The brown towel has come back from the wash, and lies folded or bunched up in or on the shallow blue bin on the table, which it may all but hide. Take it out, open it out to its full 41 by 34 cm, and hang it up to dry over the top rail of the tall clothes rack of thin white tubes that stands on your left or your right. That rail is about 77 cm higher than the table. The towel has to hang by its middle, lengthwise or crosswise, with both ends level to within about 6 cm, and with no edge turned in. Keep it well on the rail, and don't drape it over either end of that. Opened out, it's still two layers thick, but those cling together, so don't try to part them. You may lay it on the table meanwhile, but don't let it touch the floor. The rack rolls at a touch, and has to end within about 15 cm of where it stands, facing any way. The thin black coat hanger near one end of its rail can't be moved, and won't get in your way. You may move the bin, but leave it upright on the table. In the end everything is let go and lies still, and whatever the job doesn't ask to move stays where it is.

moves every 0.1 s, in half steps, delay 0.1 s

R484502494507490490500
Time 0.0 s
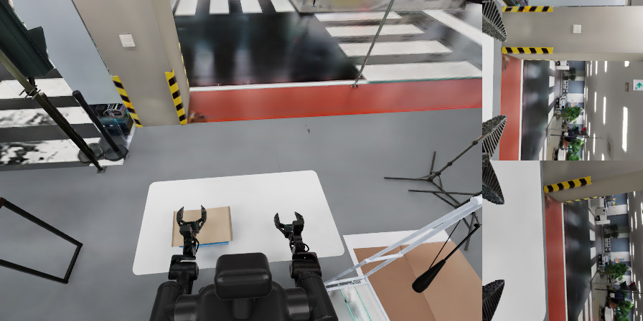C552 R565787389493528596600503507095e569763240 L435771394493498600600497507094e440767242

R469504489516480480500
R459514482517476475500e575480485
R458518479516478477500e585478495
R457516481517476475500
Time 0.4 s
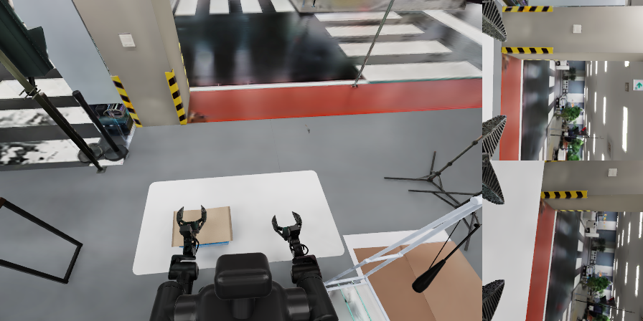C552 R559786387483517597597486519095e577761239 L435771394493498600600497507094e440767242

R456518480517474475500
R459516482517476475500
R461514483517478475500e548488522
R461510486517476475500e547490527
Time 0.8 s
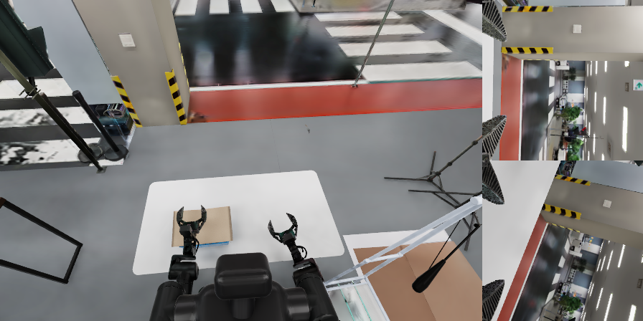C552 R551788383469508595589466531095e586758241 L435771394493498600600497507094e440767242

R460510485517474475500
R461510486518476476500
R461510486518478476500
R463508487518478476500
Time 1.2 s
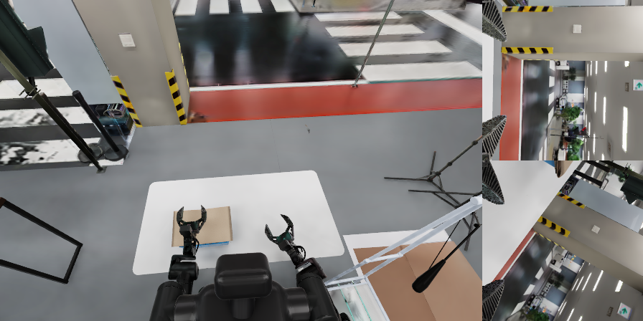C552 R543790380454503589574446540095e593757246 L435771394493498600600497507094e440767242

R463506487518476476500
R463508487520476475500
R463506487520478475500
R463506487518478476500
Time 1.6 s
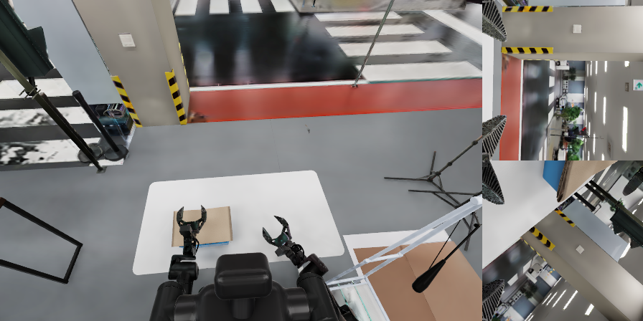C552 R535791377440501580556428542095e597757252 L435771394493498600600497507094e440767242

R463504487518478476500
R463506487518478476500
R463504487518476476500
R463504487518476476500
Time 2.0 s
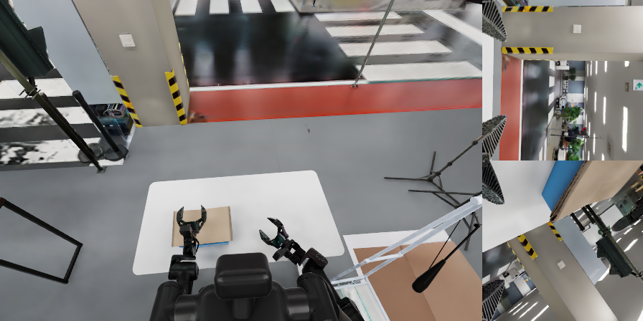C552 R527792373428502569535415539095e599756259 L435771394493498600600497507094e440767242

R465502488520476477500
R463504487520476477500
R465504488520478475500
R463502487520478475500
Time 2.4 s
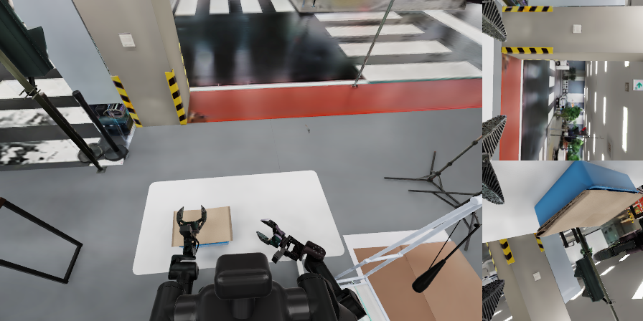C552 R520794371418507557513406531095e602755266 L435771394493498600600497507094e440767242

R460502485520476477500
R463502487519478479500
R471500490515482481500
R477498492512486486500
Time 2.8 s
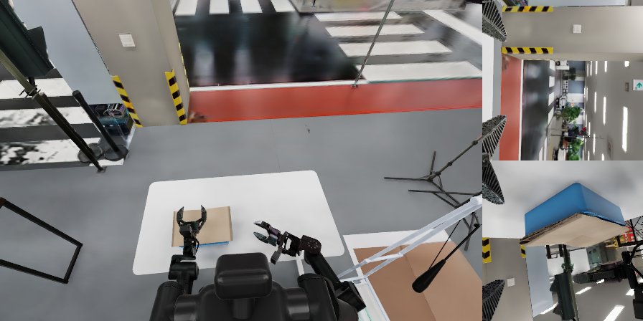C552 R513795368412514546494402519095e603754270 L435771394493498600600497507094e440767242

R486498496507492493500
R486500496506492494500
R486502493506490492500
R486500496507490490500
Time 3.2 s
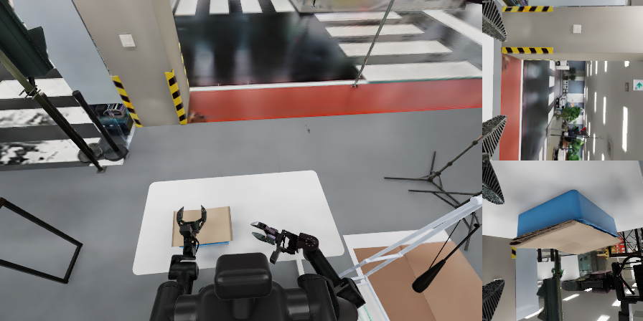C552 R510795367410517541488402514095e603754273 L435771394493498600600497507094e440767242

R487500494508492491500
R486500493508492491500
R489500495504492493500
R494498498
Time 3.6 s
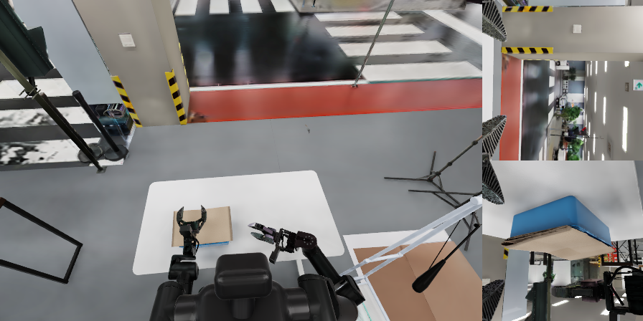C552 R507795365409520537481402508095e603753275 L435771394493498600600497507094e440767242

hold
hold
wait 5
L494504501486506500500
L486508503471512500500
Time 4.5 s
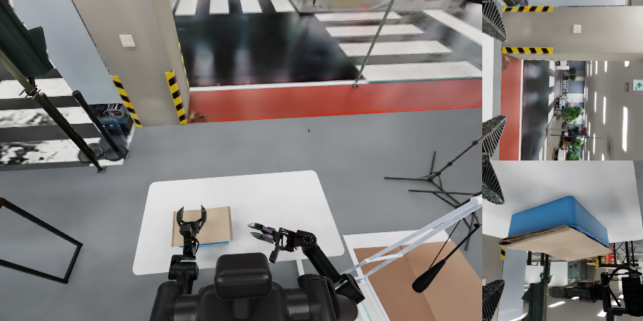C552 R507795365409521536481402508095e603753276 L436773394495503600600497506094e436766243

L479496503467514502500e410486516
L479494505467516502500e401484532
L481492507468518505500
L478492507469516503500
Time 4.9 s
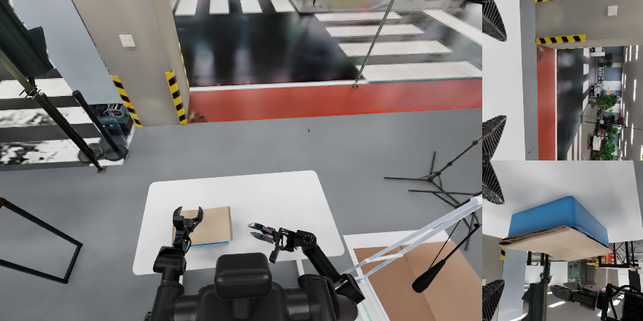C552 R507795365409521536481402508095e603753276 L433776394506529595600496494094e423764249

L477490509470514502500
L476490510470514502500
L476490510469514503500
L473492511469514503500
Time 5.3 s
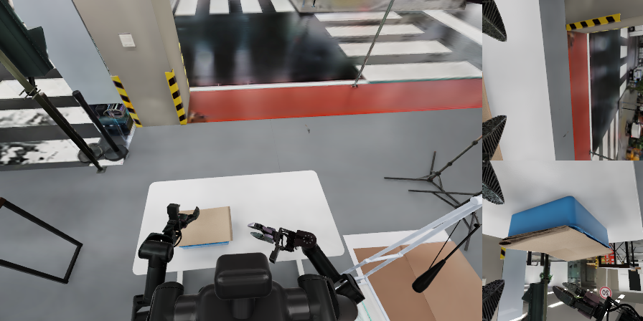C552 R507795365409521536481402508095e603753276 L430777394516552584599494484094e413761264

L475494512470514502500
L475496512468512500500
L479500510466514501500
L481498511466516501500e439416587
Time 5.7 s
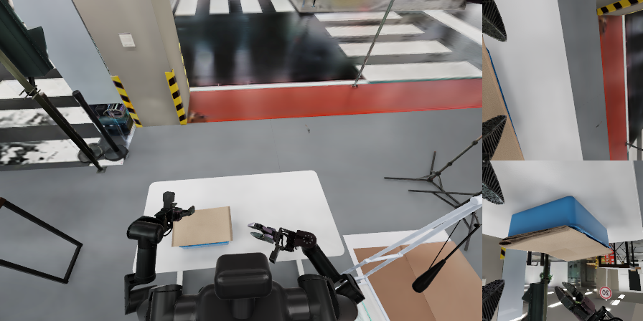C552 R507795365409521536481402508095e603753276 L426778395524571566596490476094e404750282

L477500509467514502500e430396576
L468504508466512504500
L472506505464514503500
L478506504464516503500
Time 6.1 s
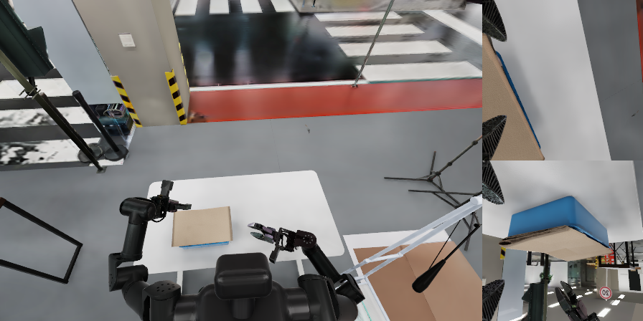C552 R507795365409521536481402508095e603753276 L423779395532584544593482468094e395731298

L472506505465514505500
L474506507465514505500
L474504507468512505500e529396575
L475504505471512504500e544412568
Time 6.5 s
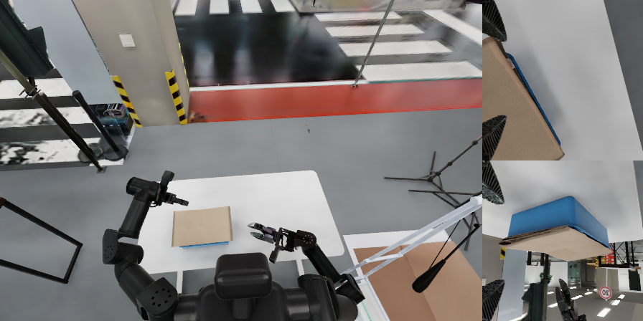C552 R507795365409521536481402508095e603753276 L421781396535592518589473463094e397713312

L472502503477508506500
L474504502478508507500
L479504503476510503500
L479504503478508504500
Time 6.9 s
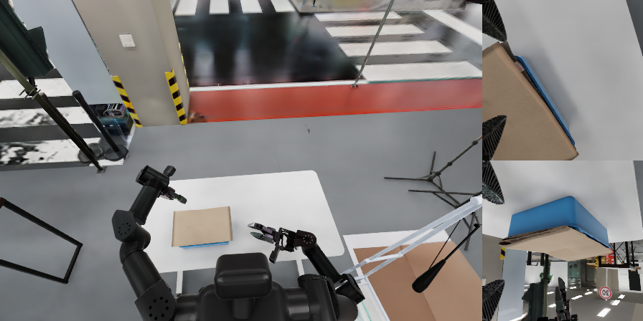C552 R507795365409521536481402508095e603753276 L418782396536593501586468461094e405703322

L479504503488502507500
L486502500
L493498500
L497498501
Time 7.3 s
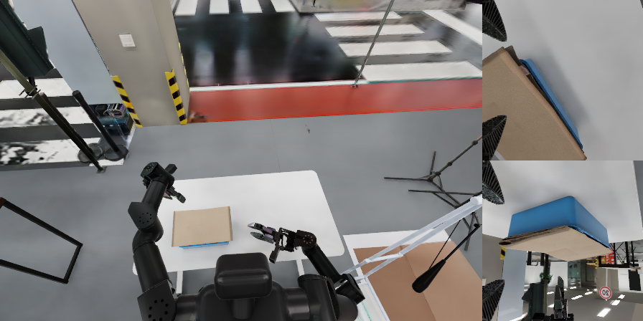C552 R507795365409521536481402508095e603753276 L415782396533594493586467462094e416702329

hold
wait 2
L499508494504516498500
L497516486507532497500
L493524478507538497500
